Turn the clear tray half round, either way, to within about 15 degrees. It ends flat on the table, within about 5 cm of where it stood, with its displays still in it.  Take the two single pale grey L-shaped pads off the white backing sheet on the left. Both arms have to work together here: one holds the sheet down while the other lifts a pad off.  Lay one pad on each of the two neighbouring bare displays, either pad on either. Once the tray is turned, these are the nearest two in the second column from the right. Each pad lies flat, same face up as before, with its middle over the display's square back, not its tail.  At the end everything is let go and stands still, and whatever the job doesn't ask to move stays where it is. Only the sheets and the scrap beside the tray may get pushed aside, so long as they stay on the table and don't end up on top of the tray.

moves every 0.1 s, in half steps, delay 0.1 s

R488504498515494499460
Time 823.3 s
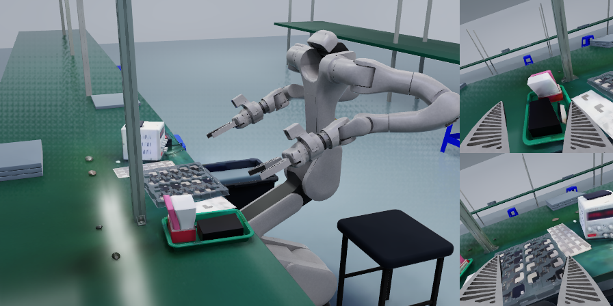C520 R476657741414539467479532592119e632618782 L516651619412534467476529593119e668592620

R475510497530488500460
R467506492537482503468
R465506490538480501493
R465504490536480500500
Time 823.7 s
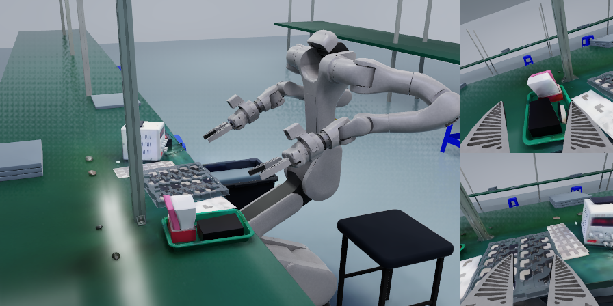C520 R472660741417547468471513595069e621629787 L516651619412534467476529593119e668592620

R465502485534480500500e365588538
R464502487536480500500e346582531
R462502488538480501500
R462502488534478500500
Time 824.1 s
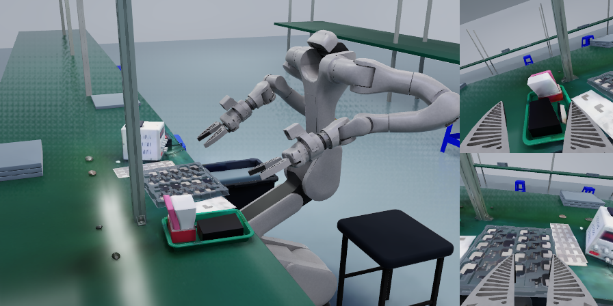C520 R467663738423557470458491590067e595645795 L516651619412534467476529593119e668592620

R460502494536478500500
R456506499539476497500e291442618
R453506502546474497500e285416607
R449504499546472495500e288368610
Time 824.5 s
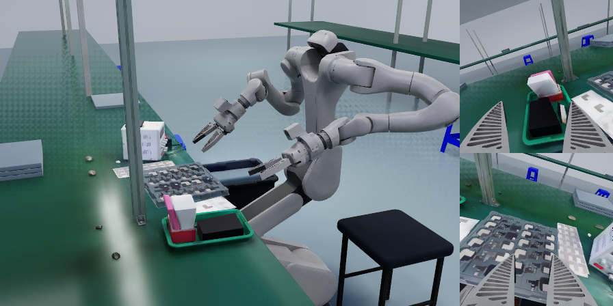C520 R464666734430565470444477580067e565643808 L516651619412534467476529593119e668592620

R443500505544472497500e310348584
R445502504542474496500e336346549
R442492502534476500500
R440480495528476499500
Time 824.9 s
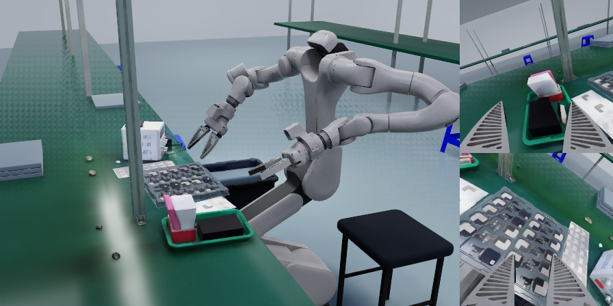C520 R459672732442577476427464558067e531621821 L516651619412534467476529593119e668592620

R449484488527474497500e398452459
R445478480524472498500e402432460
R442474479523472496500
R440474478523470496500e409386465
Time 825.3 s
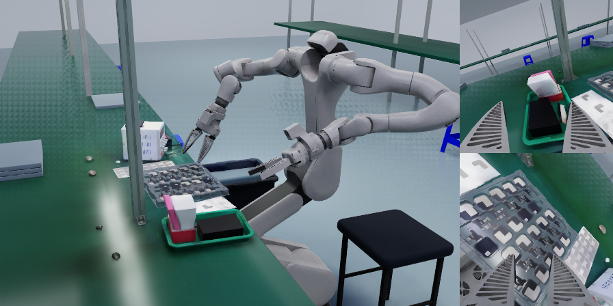C520 R456677730452586480415461537067e514610815 L516651619412534467476529593119e668592620

R436474477524468492500e413372458
R436474477527464491500e418378449
R435474474527460489500e424390440
R437476473526460486500e434398440
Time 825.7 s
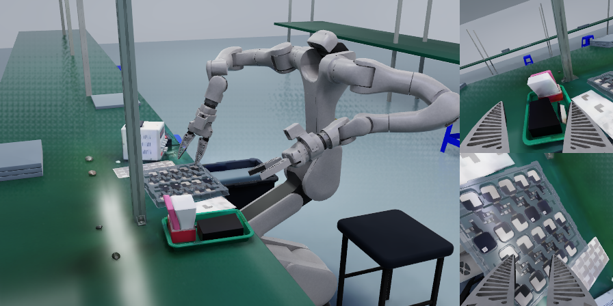C520 R451680726463592484408466516067e502596809 L516651619412534467476529593119e668592620

R448486475526458482500e442402437
R456494474525458479500e449408435
R458496474523458478500e453416430
R465488479515470488500e469440450
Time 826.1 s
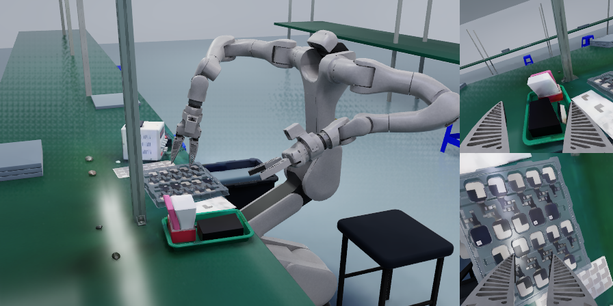C520 R446682723479597491403478491067e493583800 L516651619412534467476529593119e668592620

R470486476510476491500
R485504482509480488500
R487508483507482488500
R491504488505488493500
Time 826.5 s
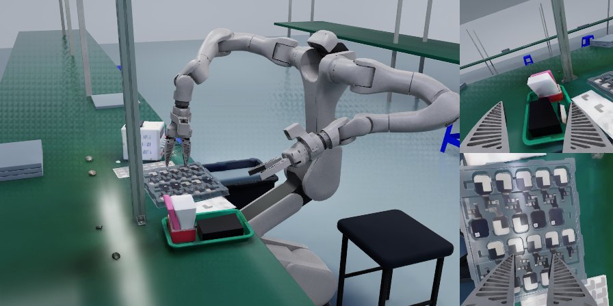C520 R441683720490599496404490472067e488575791 L516651619412534467476529593119e668592620

R494504494504490495500
R497508497503490492500
R495510496503488492500
R497512497505488491500
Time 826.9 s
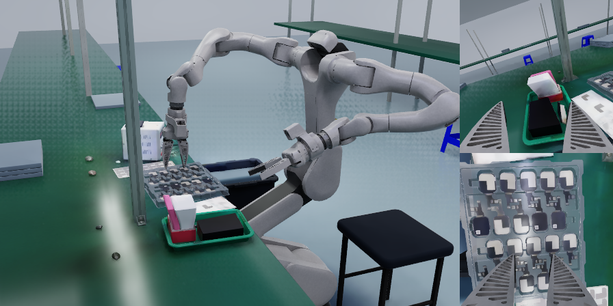C520 R440683719494600497406494467067e487575787 L516651619412534467476529593119e668592620

R501514496505490491500
R501514496503490491500
R504512501502494494500
R504508501
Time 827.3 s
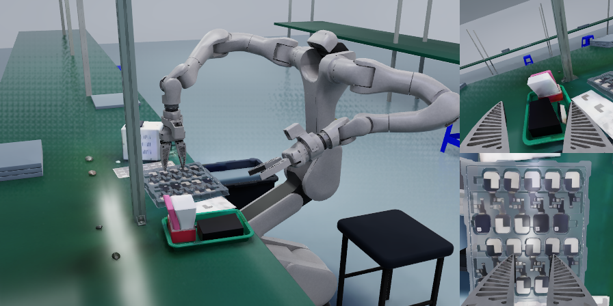C520 R439685718500600499408499461067e486575783 L516651619412534467476529593119e668592620

R506506502
R503506503
R503506503
R503506503
R501504503
hold
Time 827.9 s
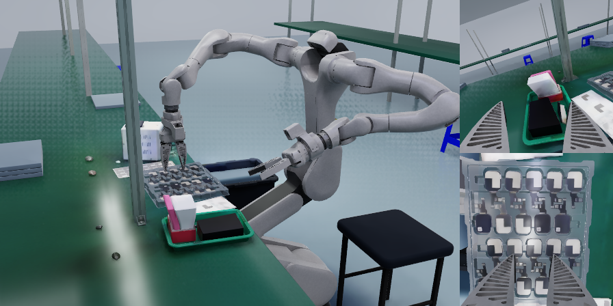C520 R440685718500600500408500460067e485576783 L516651619412534467476529593119e668592620

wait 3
R499506502
R499510502
R500512500
R501510498
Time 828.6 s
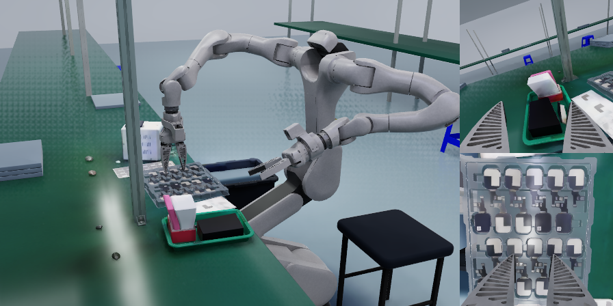C520 R440687718500600500408500460067e485576783 L516651619412534467476529593119e668592620

R501510498
R500512500
R500512500
R501508498
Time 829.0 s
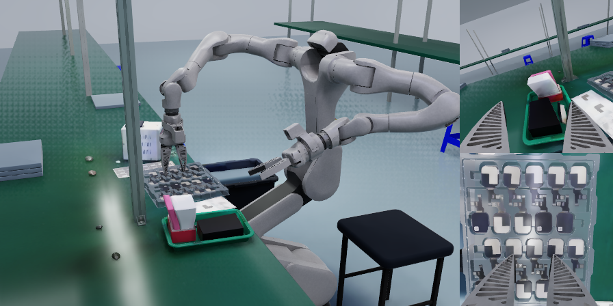C520 R440689719500600500408500460067e485577783 L516651619412534467476529593119e668592620

R501508498
R499510497
R499512497
R501512498
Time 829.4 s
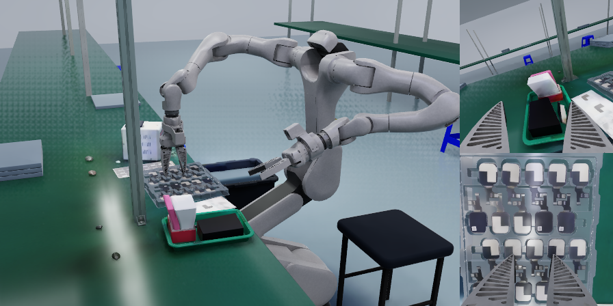C520 R440691719500600500408500460067e485578783 L516651619412534467476529593119e668592620

R501508498
R501508498
R499510497
R501510498
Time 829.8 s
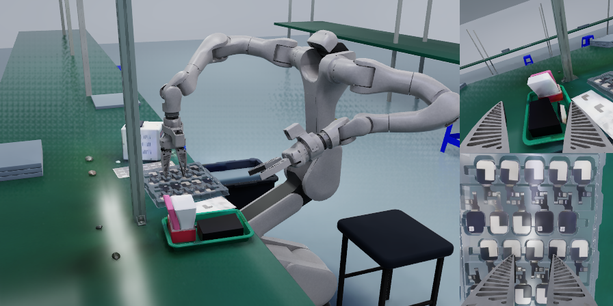C520 R440693719500600500408500460067e485579782 L516651619412534467476529593119e668592620

R501510496
R501510496
R501506498
hold
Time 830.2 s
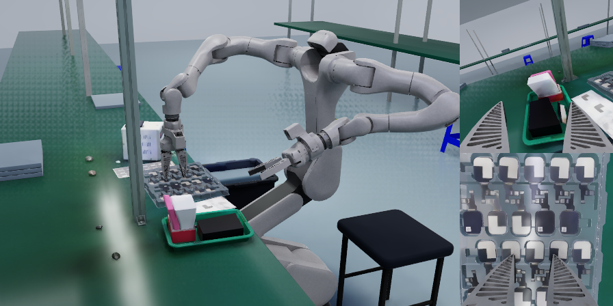C520 R440695719500600500408500460067e485580782 L516651619412534467476529593119e668592620

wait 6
R498498499500498500493
R500498500500498500493
R502500501500500500486
R502500501500500500486
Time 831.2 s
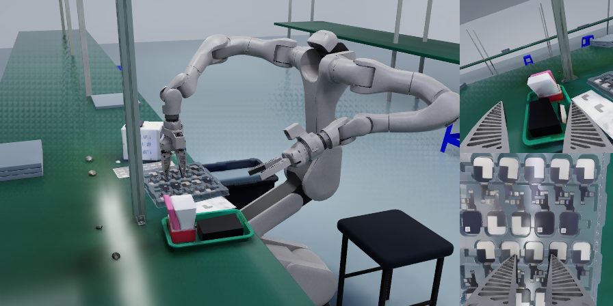C520 R440695718500600500409500459057e485580782 L516651619412534467476529593119e668592620

R498498499500500500486
R499496502500502500486
R500494500500500500493
R500496500500500500493
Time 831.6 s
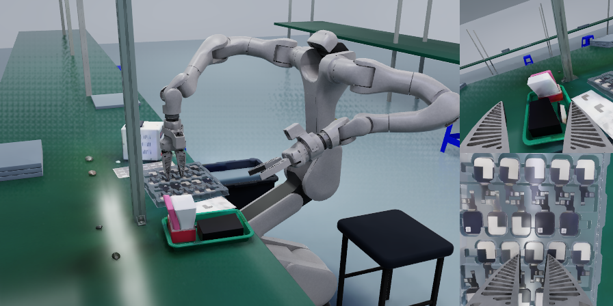C520 R440694719500600500409500459048e485580782 L516651619412534467476529593119e668592620

R498488499500500500493
R498482499
R499472497
R498464499
